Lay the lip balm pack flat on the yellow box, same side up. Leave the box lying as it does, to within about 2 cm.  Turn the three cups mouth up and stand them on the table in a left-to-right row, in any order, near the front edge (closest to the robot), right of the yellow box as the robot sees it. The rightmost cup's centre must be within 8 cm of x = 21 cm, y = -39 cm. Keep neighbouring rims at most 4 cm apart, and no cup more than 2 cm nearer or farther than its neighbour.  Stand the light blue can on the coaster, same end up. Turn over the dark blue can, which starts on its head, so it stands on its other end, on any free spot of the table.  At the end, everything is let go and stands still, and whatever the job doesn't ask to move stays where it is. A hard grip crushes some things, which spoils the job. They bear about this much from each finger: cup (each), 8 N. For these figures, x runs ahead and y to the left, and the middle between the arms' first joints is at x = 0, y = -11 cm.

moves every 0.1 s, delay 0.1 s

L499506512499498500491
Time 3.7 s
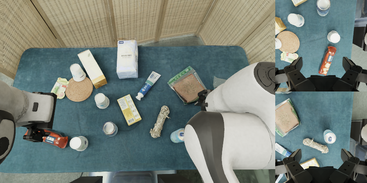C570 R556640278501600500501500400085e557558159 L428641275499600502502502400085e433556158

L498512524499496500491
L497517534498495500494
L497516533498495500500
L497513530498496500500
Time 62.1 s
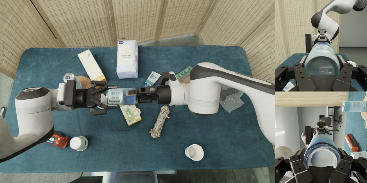C570 R491649300400499493499600500076e604572227 L483650300600501507507499400062e427555222

R515502503500501499509 L495498498
R527502503 L490498498
R537501502 L479505496500500507490
R537501501 L472512494499501515490
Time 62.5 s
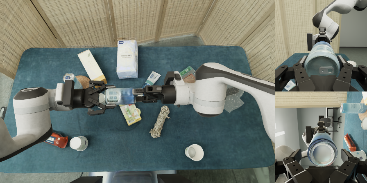C570 R501650301400499495499600500085e605572225 L479651300600504507507500400062e427554220

R522501501 L470514494499501520490
R510500500 L472512493499500518490
R503501500e504503499 L472515494499500518490
R506502500e505503498 L471515493499500518490
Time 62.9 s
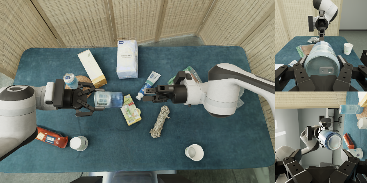C570 R507650301400500494500600500085e607572222 L467658298595531507507500400062e427552213

R509501501 L470513494499501518490
R509501501 L471513494499500518490
R507501500 L471515494498500519490
R507501501 L471515494499500519490
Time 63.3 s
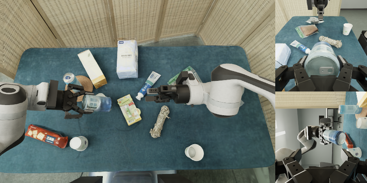C570 R510650301400500494500600500085e608572221 L454664296583556506507500400062e428550206

R508501501 L471514493499501518490
R509501501 L471515494499500518490
R508501500 L470515494499500519490
R507501500 L471515495499500519490
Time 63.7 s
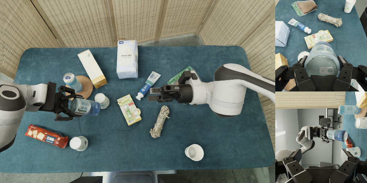C570 R513650302400500494500600500085e608572220 L441671294565576504507500400062e429550201

R508501500 L471515494499500518490
R508501501 L471517495499500518490
R505501500 L471517495499500519490
R502501500 L472517495499501519490
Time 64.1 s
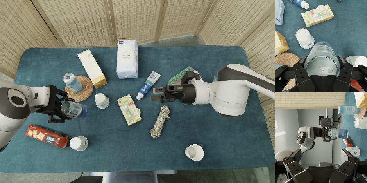C570 R515650302400499494499600500085e609572219 L429678292542591503507500400062e430549200

L473518495499501519490
L472520495499500519490
L479522497499500518490
L485521498499500515490
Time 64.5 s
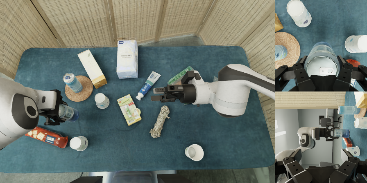C570 R515650302400499494499600500085e609572219 L419686290517599501507500400062e430550202

L490517500500500512490
L493514501500500508490
L496512500500501505490
L499510500500501504490
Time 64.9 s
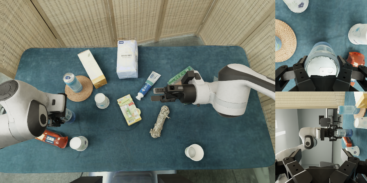C570 R515650302400500494500600500085e609572219 L416693290505600499507499400062e430550207

L499508501501500503490
L499506501501500503490
L499507501
L499507500500501503490
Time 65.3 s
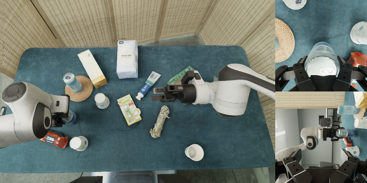C570 R515650302400500494500600500085e609572219 L416696290502600500507500400062e429551210

L500507500
L499503501
hold
hold
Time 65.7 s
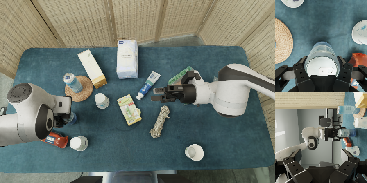C570 R515650302400500494500600500085e609572219 L416698290500600499507499400062e428551212

hold
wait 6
L500500499500500500523
L500500500500500500523
L500500500500500500523
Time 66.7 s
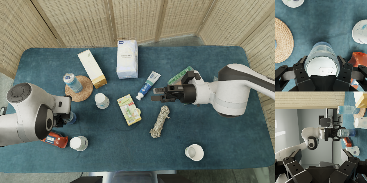C570 R515650302400500494500600500085e609572219 L416697290500600500506500400069e428551212

L500500500500500500516
L501501499500500500508
hold
L500480500
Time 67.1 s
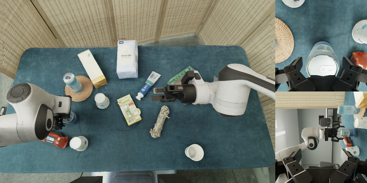C570 R515650302400500494500600500085e609572219 L416697290500600500506500400085e429551208

L500460500
L501456497498494501500
L503471495497488502500
L505489492496484503491
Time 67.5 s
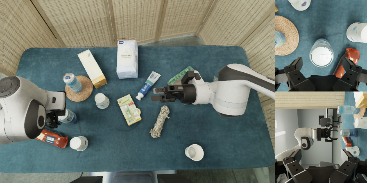C570 R515650302400500494500600500085e609572219 L416683289498600498515499401085e433549198

L506491489496482504491
L507491483496482504494
L508495482497483504500
L509500482497483503500
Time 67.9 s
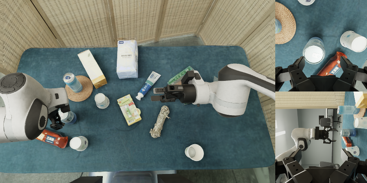C570 R515650302400500494500600500085e609572219 L419680284495600492542495409076e436549193

L509501483497482504500
L509500483496482504500
L509501482496482504500
L508502482497482503500
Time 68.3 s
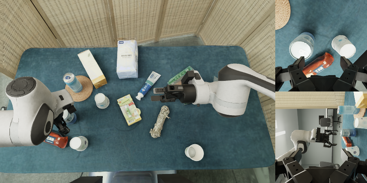C570 R515650302400500494500600500085e609572219 L423681276492599485565494424076e438549190

L509503483497482503500
L509503482496482503500
L509503483496483503500
L509504484497483503500
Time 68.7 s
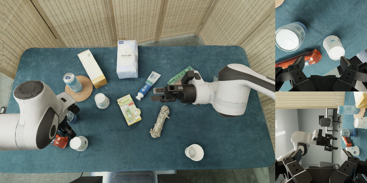C570 R515650302400500494500600500085e609572219 L427682269493597478583493445076e440550188

L509506483497482504500
L509507484497482504500
L508508485497482503500
L507509487497483503500
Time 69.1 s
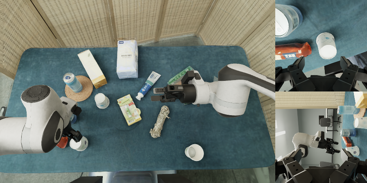C570 R515650302400500494500600500085e609572219 L430685263495596472595497470076e441550188

L506510490497486502500
L505509494497489502500
L503508497498492501500
L502508499499494501500
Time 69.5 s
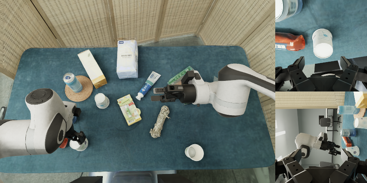C570 R515650302400500494500600500085e609572219 L432688259497594467599499486076e441550190

L501508500499494501500
L501508500499494501500
L501508500499494501500
L501506500499495501500
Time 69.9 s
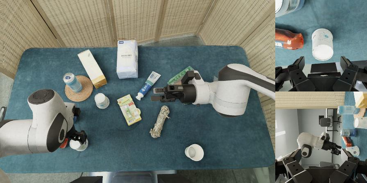C570 R515650302400500494500600500085e609572219 L432691259498594466600500496076e440549194

L501503500
hold
hold
hold
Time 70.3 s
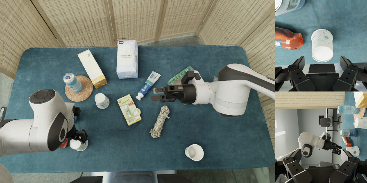C570 R515650302400500494500600500085e609572219 L433692259499594465600501498076e439549196

hold
hold
L500503500
L500505500
L500508501
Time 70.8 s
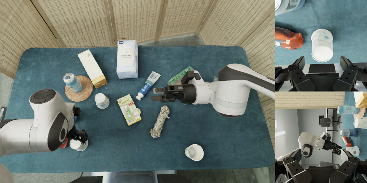C570 R515650302400500494500600500085e609572219 L432693259499594465600501498076e439549197

L500508501
L500507501
L500507500
L499508500501501500481
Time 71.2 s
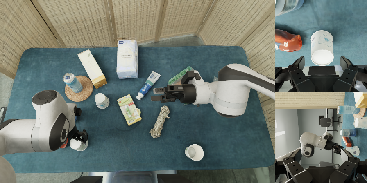C570 R515650302400500494500600500085e609572219 L433696259499594465600501498076e438550200

L499508500501501500481
L500507500501500500485
L500506501500500500494
L500507501
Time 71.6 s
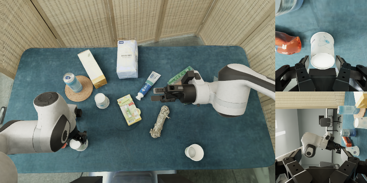C570 R515650302400500494500600500085e609572219 L432698259498594466600501497057e437550202

L500507501
L500506501
L500506500
L500506500
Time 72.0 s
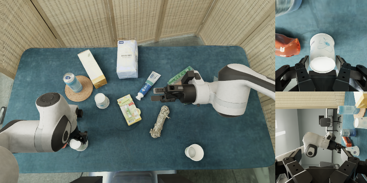C570 R515650302400500494500600500085e609572219 L432701259498594466600501497057e435550205

L500507500
L500507500
L500507500
L500507500
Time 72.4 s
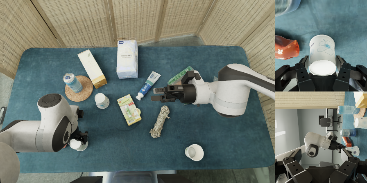C570 R515650302400500494500600500085e609572219 L433703259498594465600500497057e434551208

L500506501
L500506501
L500500500
L500500500
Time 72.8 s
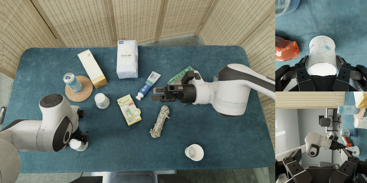C570 R515650302400500494500600500085e609572219 L432704259498594465600501497057e433551210

hold
hold
L500479504
L501457507
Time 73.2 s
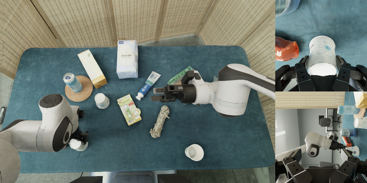C570 R515650302400500494500600500085e609572219 L432703260498594466600501497057e436551205

L501441509
L503444508
L501473504
L500493501
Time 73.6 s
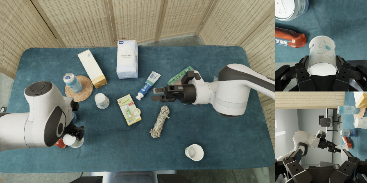C570 R515650302400500494500600500085e609572219 L432681263498594466600501497057e441550190

L500505498
L500502500
hold
hold
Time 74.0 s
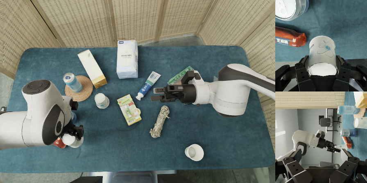C570 R515650302400500494500600500085e609572219 L432683263498594466600501497057e441550190

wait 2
R498500500507498499500 L509495506499500493500
R496499500515496497500 L518490512499499485500
R495498500517495496500 L523487517500499481500
R495498500517496496500 L522489515500499482500
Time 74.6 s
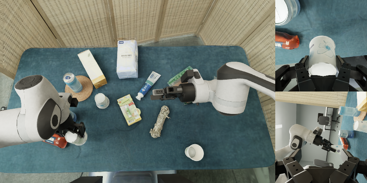C570 R514650302401504490502598518085e608572220 L438679267515593466599483497057e439549192

R496499499517496496500 L523489513500499482500
R496499498516496496500 L522488515499499482500
R496498499516496496500e503500495 L521488516499499482500
R496498499517496496500e504501495 L522489516500499482500
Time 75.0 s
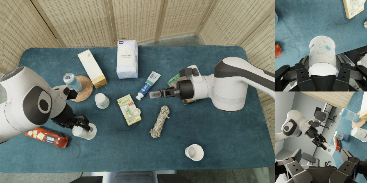C570 R512650302402513485505591542085e608572219 L447674273539586466591459499057e436549197

R496498499517496497500 L522489515500499482500
R496498498517496497500 L521488514500499482500
R495499498517496496500 L521488515500499482500
R495499498517496496500 L521488516500499483500
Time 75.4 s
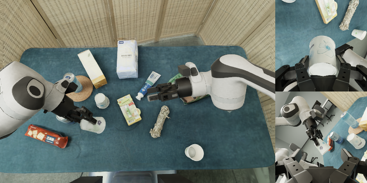C570 R510649302404521484505576565085e608571218 L456669279560573467577436499057e432550205

R496499498516496496500 L521488515499499483500
R497499498516496496500 L521488516499499482500
R496499498517496496500e503500492 L521489516500499482500
R496499498517497496500e504501491 L520489516500499482500
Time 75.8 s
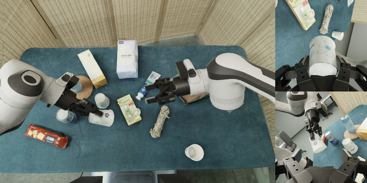C570 R508648302406530484504557582085e608570216 L465663285577555468558418500057e428552214

R495499498517497497500 L521487516500499482500
R496499498517496497500 L520487516500499482500
R496499498516496496500 L519489516500499483500
R496499499516496496500 L520488515499499483500
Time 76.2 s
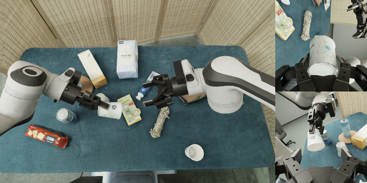C570 R506648302408538487501534594085e609570213 L474658291589533469535406500057e425556223

R497499498516497497500 L519489515499499484500
R497499498513497498500 L516491513500499486500
R498499498510498498500 L512493510500499489500
R499500499505499498500e509508497 L506496505500499494500
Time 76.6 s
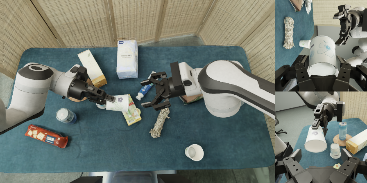C570 R505648301410543491497514599085e610571211 L481653296594514470515401501057e423559231

R499500499504499499500e511510497 L505497505500499495500
R499500498505499499500 L505496505500499495500
R499501499505499499500 L507497506499500494500
R498500499505499498500 L506498505500500495500
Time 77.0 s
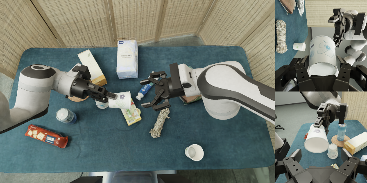C570 R504647301411545493495507600085e613574210 L483652298595507471508400501057e422561234

R499500499504499498500e507507498 L505497505500500495500
R500500499504499499500e510510498 L505497505500500496500
R499499498504499500500 L505498505500500495500
L503499504499499497500
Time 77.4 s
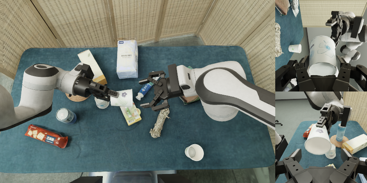C570 R504647301411546494494501600085e615575210 L485650299596501470501400500057e421563236

hold
hold
hold
hold
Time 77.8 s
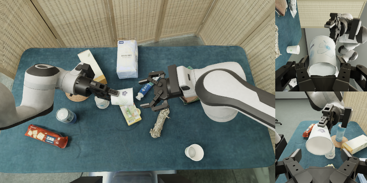C570 R504647301412547494493500600085e615576210 L485650300596500471500400501057e421563237

hold
hold
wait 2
R488506499
R477512497
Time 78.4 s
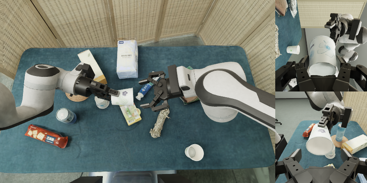C570 R503647301412547494494501600085e615576211 L485650300596500471500400501057e420563237

R471516497
R475514499e504512524
R484509501e507514517
R487507500
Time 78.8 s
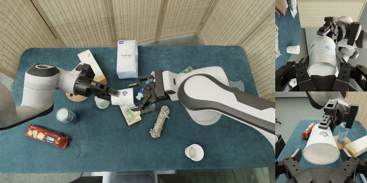C570 R493653299412547494494500600085e614577218 L485650300596500471500400501057e420563237

R492505500
R494503500
R498501501
R499501501e505507502
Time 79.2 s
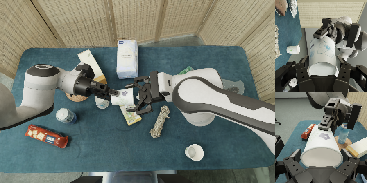C570 R490654299412547494494500600085e615580221 L485650300596500471500400501057e420563237

R499501501500501500485e505507502
R499500500500501500485
R499501499500500500488
hold
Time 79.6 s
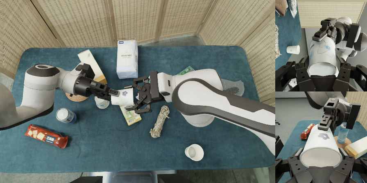C570 R490654299412547495494500600070e616581221 L485650300596500471500400501057e420563237

hold
hold
hold
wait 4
L500500500501500500519
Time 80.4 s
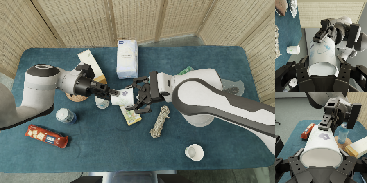C570 R490654299412547495494500600070e616581221 L485650300596500472500400501057e420563237

L500500500501500500519
L500500500500501500516
L500500499500501500507
R504500500 L488500504
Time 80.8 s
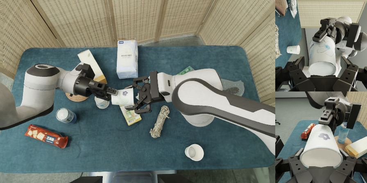C570 R490654299412547495494500600070e616581221 L485650300596500471500400501076e420564237

R510500501 L476501508
R518505491497504494500 L465500510
R522509482493508489500e491477467 L466500510
R521512473492509484500e482469460 L480506507505504504500
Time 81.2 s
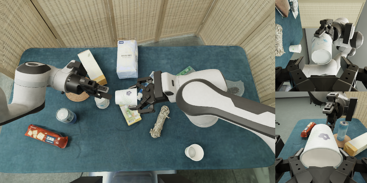C570 R496656297415553497500506600070e615577215 L473650303596500471500400501076e417565239

R520511476492509485500 L492512504511508508500
R522511479492509486500 L498514503513510511500
R523512477491509486500 L497514504512510510500
R522512476491509486500 L493514503512509510500
